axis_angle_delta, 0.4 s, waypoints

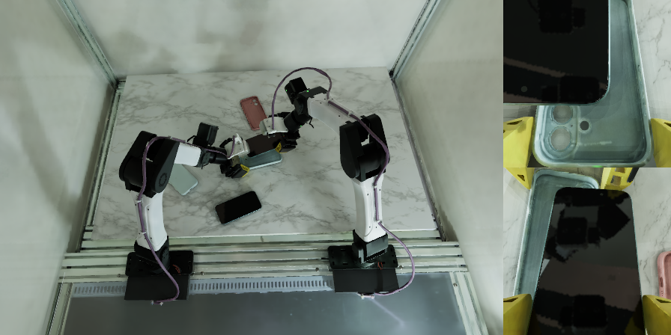R 399 -61 74, -3 54 -84, 94 30 17, 72. L 351 48 13, 17 -77 -61, -98 -21 0, 75. Camera -179 12 985, 46 1 -89, -2 -100 -2

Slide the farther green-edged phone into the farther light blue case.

right position: -0.7 -0.4 -1.8; rotation: -0.55 0.19 -0.81 3.1; gripper: 5.9
left position: -0.1 0.3 0.0; rotation: 0.14 0.57 0.81 1.0; gripper: 6.9
